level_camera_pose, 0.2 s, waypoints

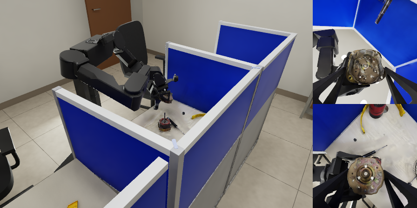R 62 691 1104, 37 93 9, 12 5 -99, 84. L 52 711 1125, 32 -40 -86, 90 41 14, 93. Camera 912, 0 56 83, 100 0 0
R516673526537593509512505401084 L513678531532460414590541514093

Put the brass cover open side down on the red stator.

R516672526537593509512505401060 L513678531532461414590541514094
